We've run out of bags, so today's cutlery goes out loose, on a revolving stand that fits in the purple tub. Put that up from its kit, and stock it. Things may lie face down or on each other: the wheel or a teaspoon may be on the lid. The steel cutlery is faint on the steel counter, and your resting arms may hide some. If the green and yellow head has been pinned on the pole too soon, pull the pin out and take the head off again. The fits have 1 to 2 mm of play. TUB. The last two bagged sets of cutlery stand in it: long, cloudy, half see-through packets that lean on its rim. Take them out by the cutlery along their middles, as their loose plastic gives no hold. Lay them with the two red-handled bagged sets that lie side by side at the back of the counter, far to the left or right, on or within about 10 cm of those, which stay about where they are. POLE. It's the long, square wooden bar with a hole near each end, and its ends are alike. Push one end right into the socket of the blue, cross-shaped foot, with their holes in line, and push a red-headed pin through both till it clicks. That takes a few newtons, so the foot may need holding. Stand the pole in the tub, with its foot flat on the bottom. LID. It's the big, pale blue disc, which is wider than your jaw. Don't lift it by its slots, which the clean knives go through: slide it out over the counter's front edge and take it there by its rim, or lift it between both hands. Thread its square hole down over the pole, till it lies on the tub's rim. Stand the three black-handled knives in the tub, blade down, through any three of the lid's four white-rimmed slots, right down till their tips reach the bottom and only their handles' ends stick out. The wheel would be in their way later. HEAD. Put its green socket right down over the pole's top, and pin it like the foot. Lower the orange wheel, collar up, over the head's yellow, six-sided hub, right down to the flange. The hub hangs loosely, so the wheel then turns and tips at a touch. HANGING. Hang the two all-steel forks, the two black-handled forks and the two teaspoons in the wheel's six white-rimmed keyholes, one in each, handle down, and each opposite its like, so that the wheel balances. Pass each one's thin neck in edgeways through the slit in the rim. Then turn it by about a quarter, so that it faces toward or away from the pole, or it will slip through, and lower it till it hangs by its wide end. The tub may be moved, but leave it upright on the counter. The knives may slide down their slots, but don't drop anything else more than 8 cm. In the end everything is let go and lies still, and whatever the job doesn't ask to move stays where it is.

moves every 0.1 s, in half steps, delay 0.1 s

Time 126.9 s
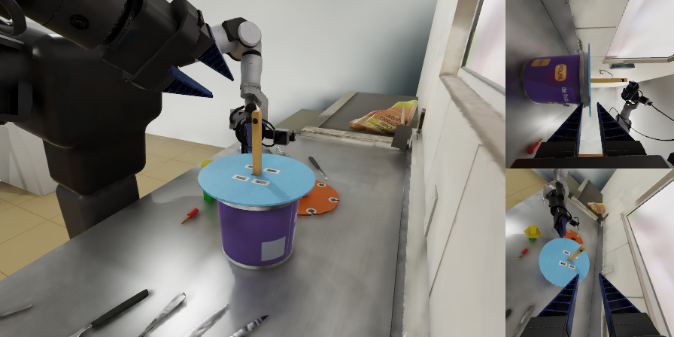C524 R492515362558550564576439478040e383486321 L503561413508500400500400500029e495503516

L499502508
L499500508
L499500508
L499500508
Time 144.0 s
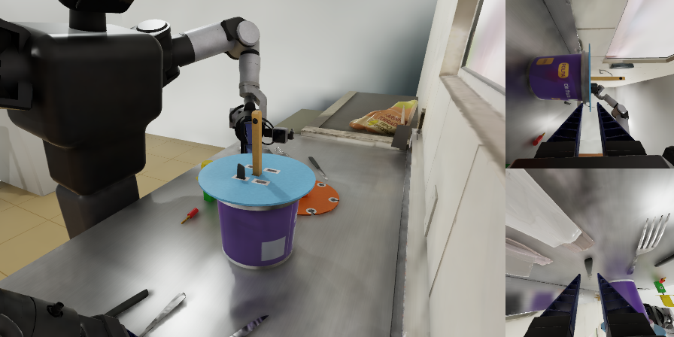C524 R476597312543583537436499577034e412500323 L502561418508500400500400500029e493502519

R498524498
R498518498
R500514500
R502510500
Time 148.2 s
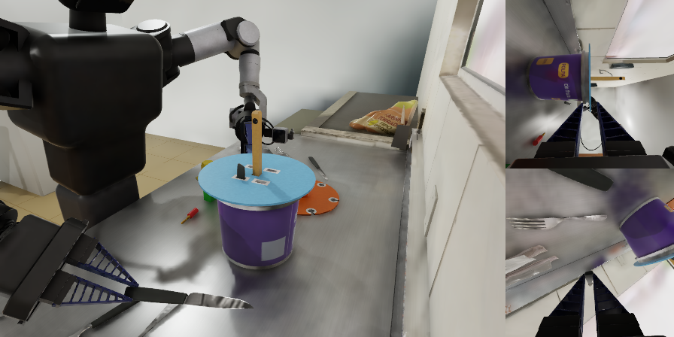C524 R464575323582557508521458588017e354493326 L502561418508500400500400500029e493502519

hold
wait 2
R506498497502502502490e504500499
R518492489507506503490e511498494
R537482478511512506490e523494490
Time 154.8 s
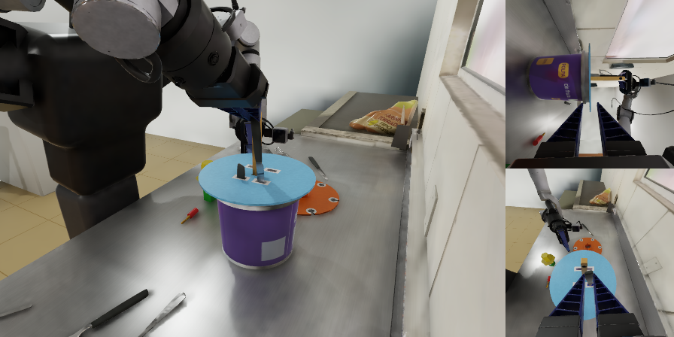C524 R504533378540556573590492457017e411486326 L502561418508500400500400500029e493502519

R507544493503500506490
R505532495
R502528498
R502524498
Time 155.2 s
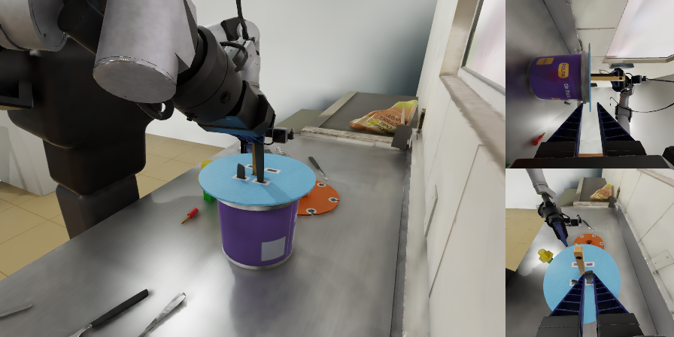C524 R506541377538556574590496457017e414490326 L502561418508500400500400500029e493502519

R500524500
R500514502500500500520
R498504502500500500520
R498502500500500500515
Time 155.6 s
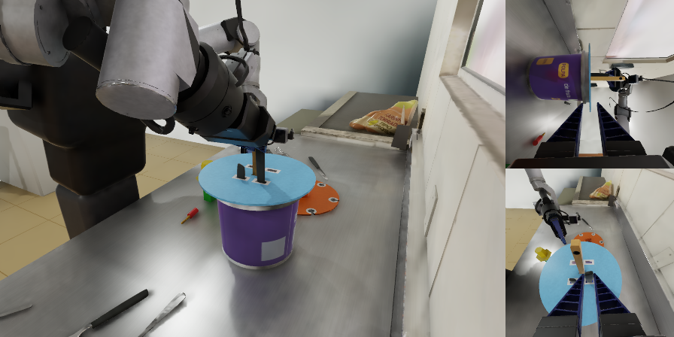C524 R506545377538556574590496457026e414492326 L502561418508500400500400500029e493502519

hold
hold
hold
hold
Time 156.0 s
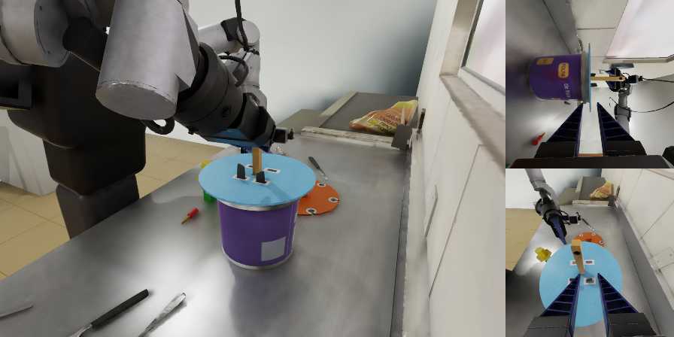C524 R506545377538556574590496457035e414491326 L502561418508500400500400500029e493502519

R494456489
R488414478
R499432484
R503476495
R500498502
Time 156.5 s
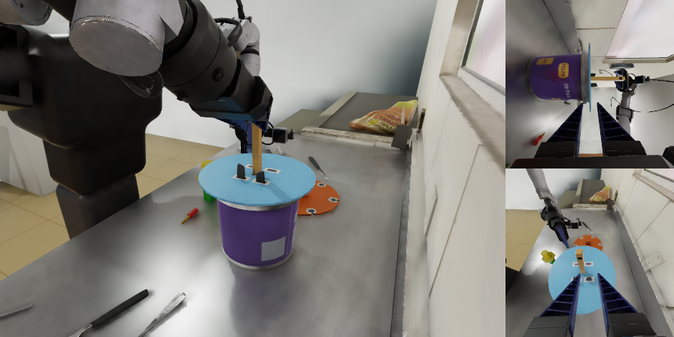C524 R505534374538556573590496457035e412488326 L502561418508500400500400500029e493502519

hold
hold
R495508505506498499500e499510494
R486532513520496497500e491536483
R478550514530496495500e482556475
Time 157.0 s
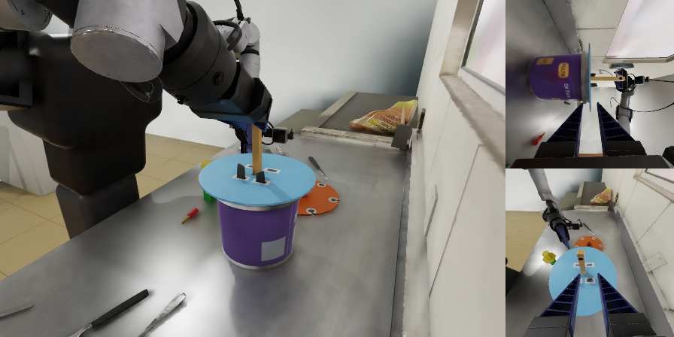C524 R504535375538552576591496458035e412489326 L502561418508500400500400500029e493502519

R479544508524500498500e483546481
R490518502512502500500e490520491
hold
hold
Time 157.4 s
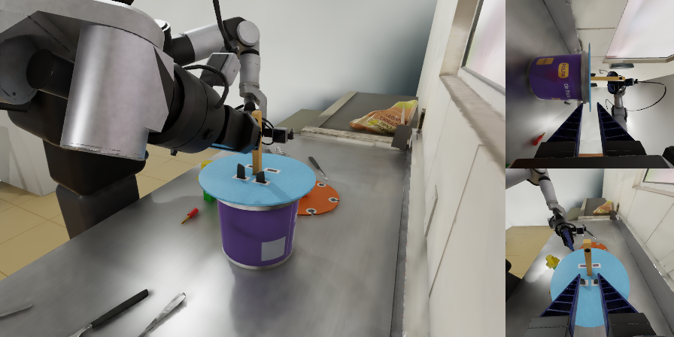C524 R501542376538541583591501458035e410497322 L502561418508500400500400500029e493502519

hold
hold
L502502500500500498500e502502498
L509506503500504490500e502504498
L515512508502506477500e502506498
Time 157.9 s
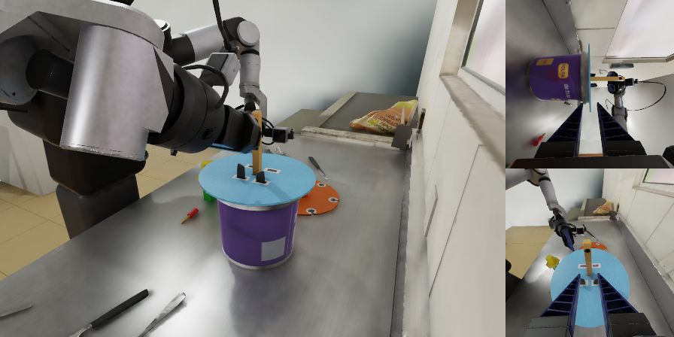C524 R501542376538541583591501458035e410497322 L502561418508500400498400500029e493502518

L525516514505508467500e502506498
L530522521507512460500e504508497
L541530528508514454500e504510497
L548538534511518447500e503514495
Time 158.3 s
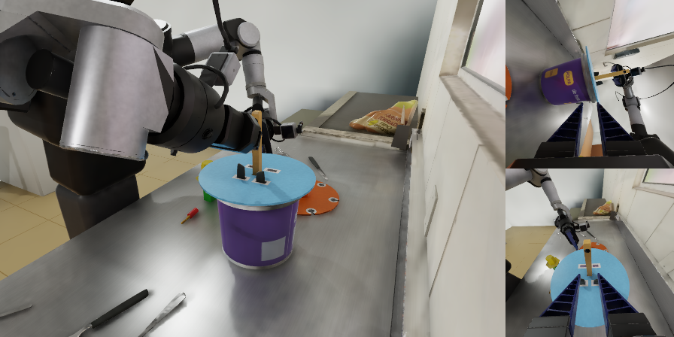C524 R501542376538541583591501458035e410497322 L507565421500503400473404498029e494504518

L554548544517518442500e503514495
L562552554521518442500e504512497
L568558566525520441500e504514497
L580560578526520441500e504516497
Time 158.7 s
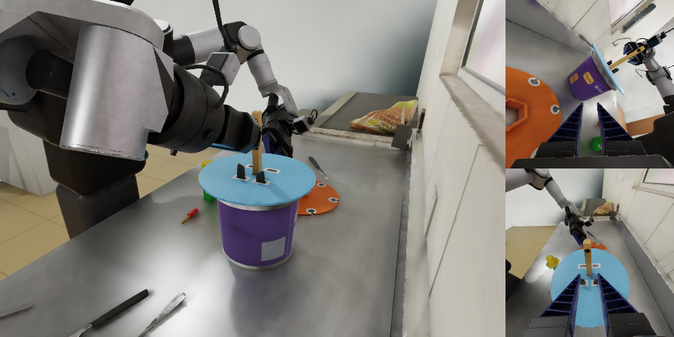C524 R501542376538541583591500458035e410497322 L518575432489519402435424493029e495506518

L584560589531518444500e504516497
L588558601536514447500e502514498
L590552611536514451500e502514498
L587544617537512457500e502518498
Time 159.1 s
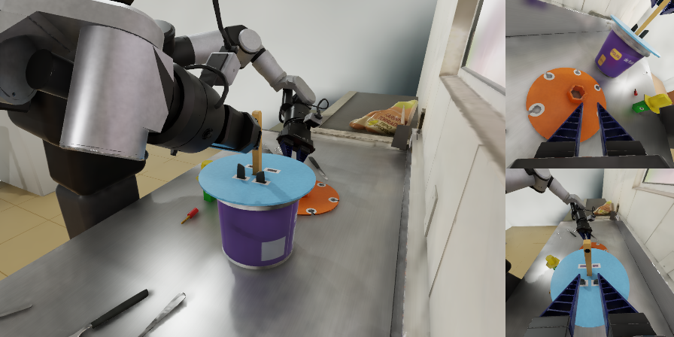C524 R501542376538541583591500458035e410497322 L535588452488547412409459490029e495509517

L583536622538508463500e500514500
L575526619537506467500e500512500
L564518613534504472500e500510500
L550510601529502479500e500510498
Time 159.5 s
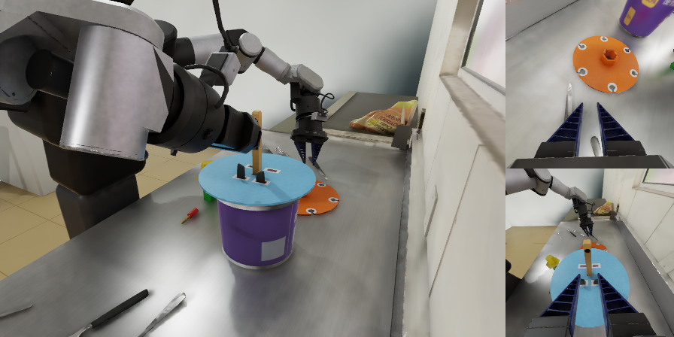C524 R501542376538541583591500458035e410497322 L551595477499571430401487489029e495512517

L537506585524502486500e502510498
L527504562519500491500e502510498
L517502538511500494500e500504500
L506500513e500502500
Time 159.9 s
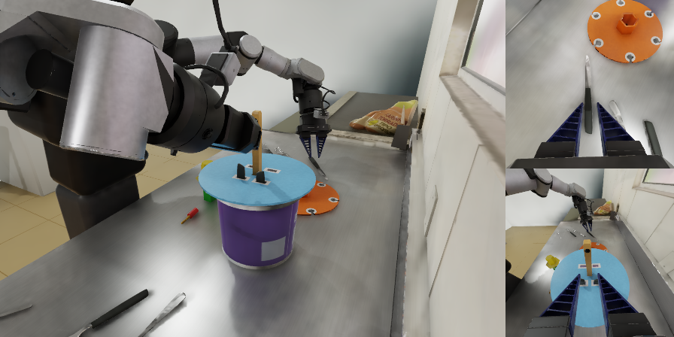C524 R501542376538541583591500458035e410497322 L559596493506581442401499489029e495514517

hold
hold
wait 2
L500512498500500500506
L500522498500500500506
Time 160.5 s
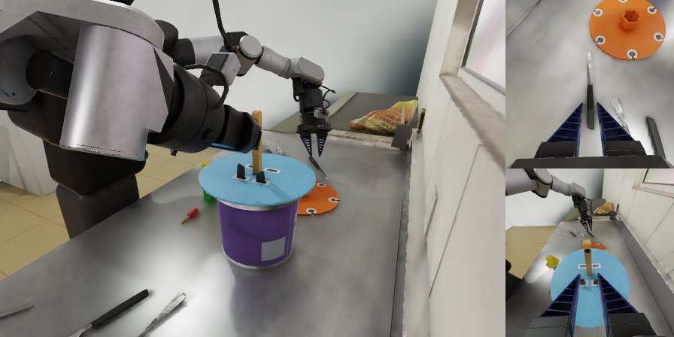C524 R501542376538541583591500458035e410497322 L559597494506582443401500489030e495514516

L500524500
L500520502
L502516502
L502512502
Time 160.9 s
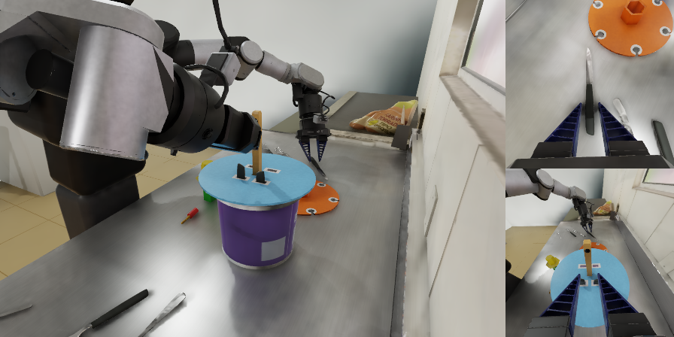C524 R501542376538541583591500458035e410497322 L559601494506582443401500489034e496518515

L502508502
L500504500
L500502500500500500465
L500500500500500500465
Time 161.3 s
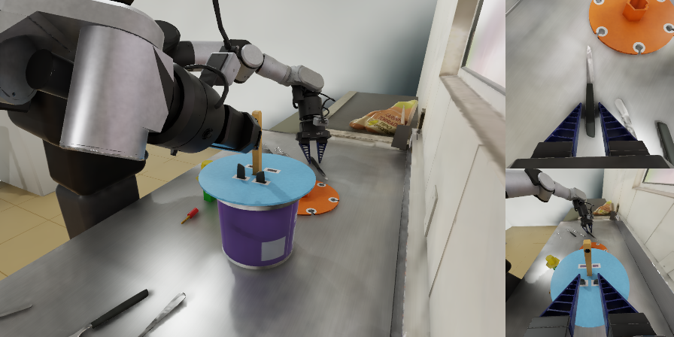C524 R501542376538541583591500458035e410497322 L559603494506582443401500489027e496520514

L500500500500500500480
L500500500500500500485
L500500500500500500485
L500500500500500500485
L498458498
L497416496500502498490
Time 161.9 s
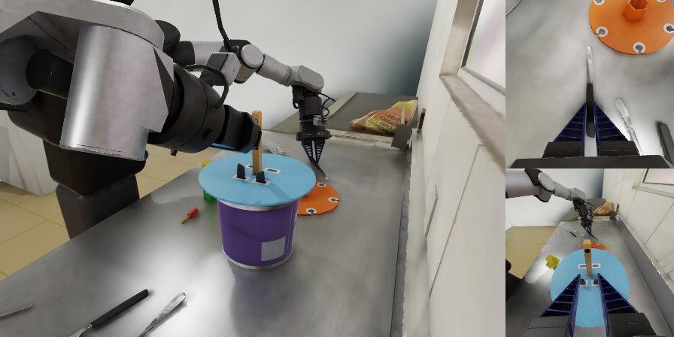C524 R501542376538541583591500458035e410497322 L559602494506582443401499489016e495518515

L492400479494508489490
L480408465493516483490
L470412454492520479490
L469412446492522477490
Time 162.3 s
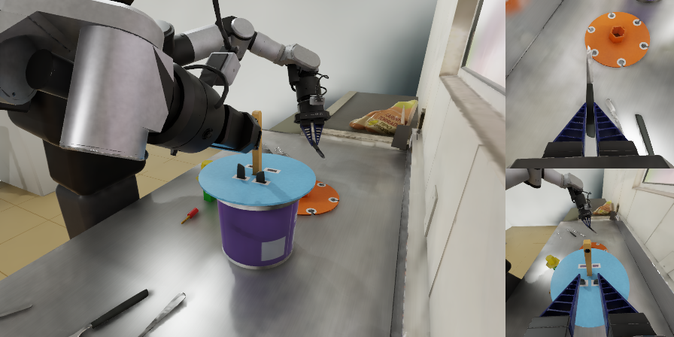C524 R501542376538541583591500458035e410497322 L556583492509580441400509496016e488501525

L466410445490524477490
L468408445490524475490
L469410448491522473490
L469410448492522475490
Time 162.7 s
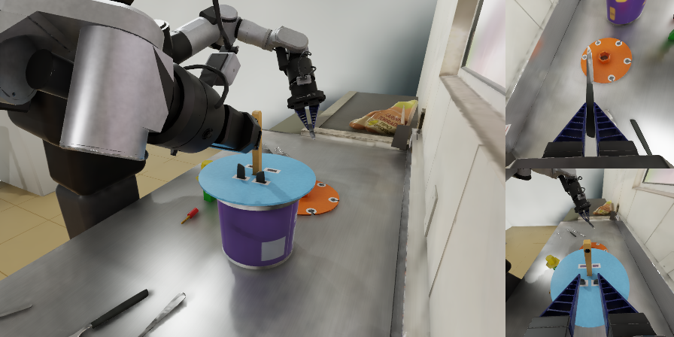C524 R501542376538541583591500458035e410497322 L549565482513575435404526511016e477492534

L469410450492524475490
L469410450492524475490
L468412453494522475490
L468412453493522473490
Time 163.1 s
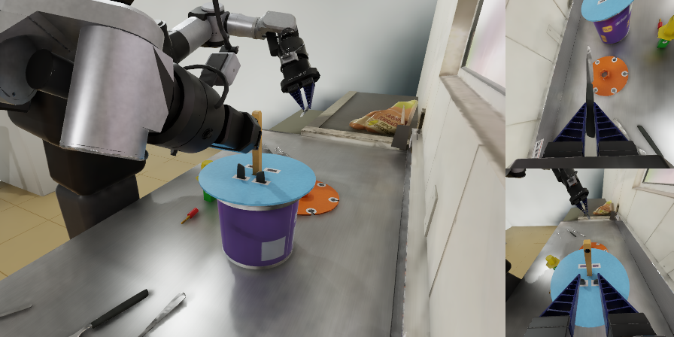C524 R501542376538541583591500458035e410497322 L543547472515569429414544525016e468490539

L468410453491524473490
L468410455492524475490
L482446475496512487490
L495484493
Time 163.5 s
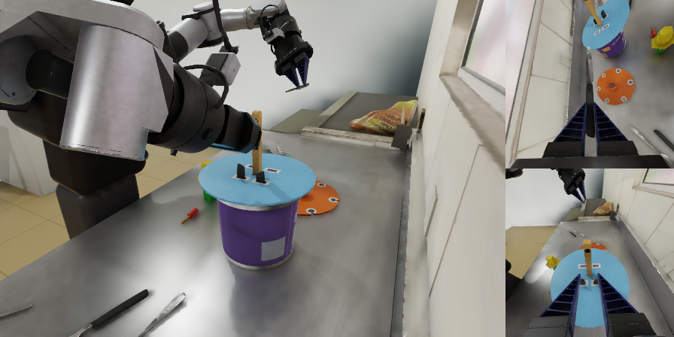C524 R501542376538541583591500458035e410497322 L537530463515563424427559535016e464489542

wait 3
Le498500500
L501496504499502496490e498502502
L503494506501504492490e497506505
L503494508500506490490e495508505
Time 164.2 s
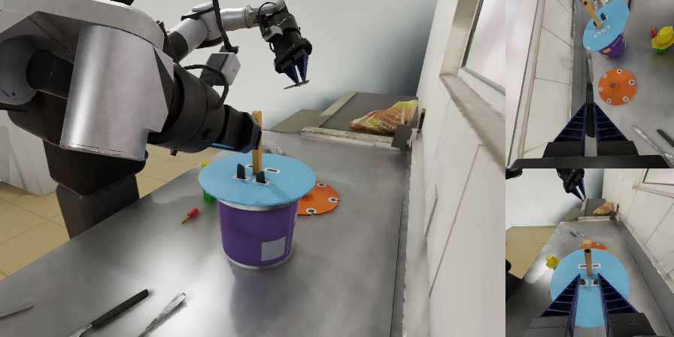C524 R501542376538541583591500458035e410497322 L536528463516562423430561536016e463490542

L504492511500506486490e493510507
L507490515499506484490e491514510
L506490513499510482490e493516509
L506490513498512478490e495520509
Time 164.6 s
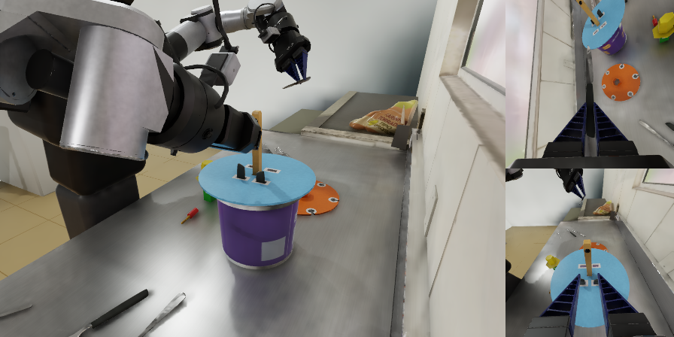C524 R501542376538541583591500458035e410497322 L537527465518561423439569540016e462492544

L509490515498512476490e493524509
L508492513498514476490e497528509
L508494509498516474490e499534508
L507496503497516472490e501538508
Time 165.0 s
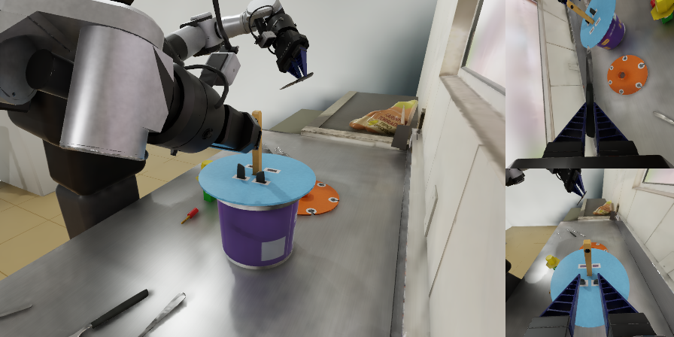C524 R501542376538541583591500458035e410497322 L539525468520557420457579545016e461498546

L506498497497518472490e505540505
L502502489497522470490e511544502
L503504481495524470490e516546497
L501504471495526470490e521548492
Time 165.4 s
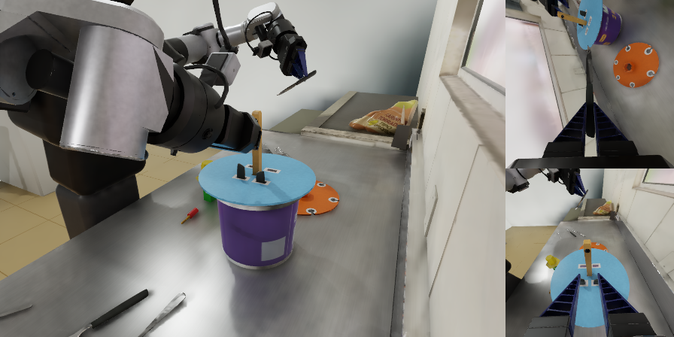C524 R501542376538541583591500458035e410497322 L539526467520551416483586548016e462506546

L500504462495528468490e527548489
L496504452494530466490e532548482
L494506442494532465490e535546478
L490502431494534465490e542542471
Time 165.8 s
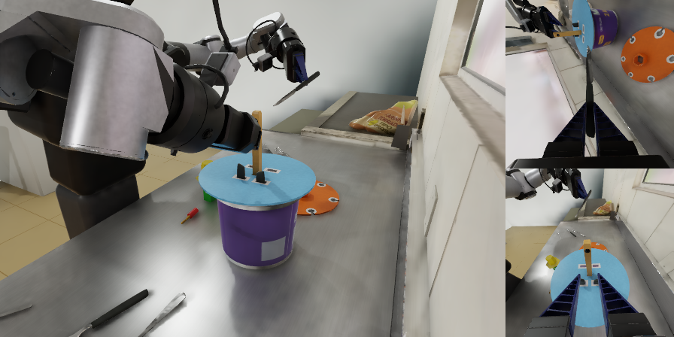C524 R501542376538541583591500458035e410497322 L538527458512544411516588545016e468516543

L485500423494534465490e545536466
L480498416496538462490e548530459
L473496411496538462490e551524455
L468492408495538460490e552518451
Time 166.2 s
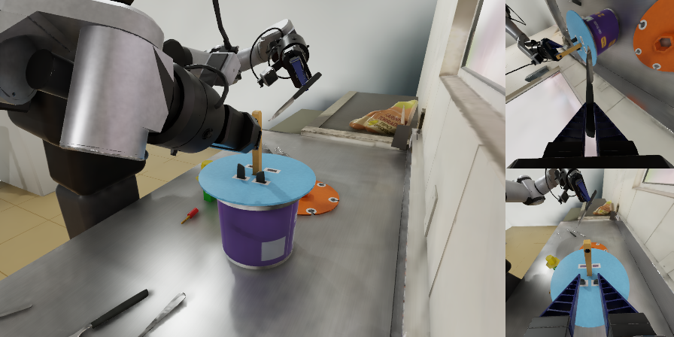C524 R501542376538541583591500458035e410497322 L534528442499539408551580533016e478523536

L462492407497540460490e552510447
L456488408497542460490e553502442
L455486412497540460490e549496441
L453488415499538460490e545490442
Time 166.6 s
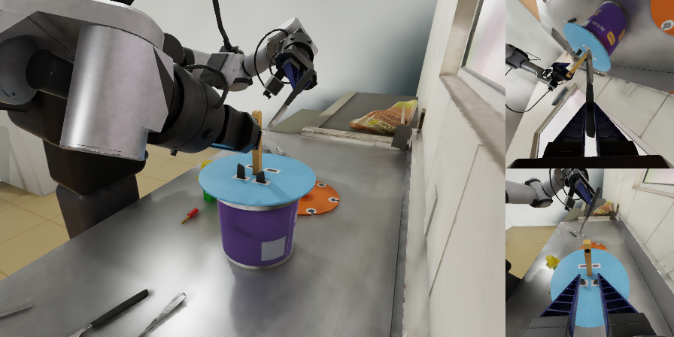C524 R501542376538541583591500458035e410497322 L526527423484540410579560512016e488525525

L450488421499538460490e541484442
L450488429500536462490e535480445
L453490437500534464490e530476448
L454492443500532465490e526474451
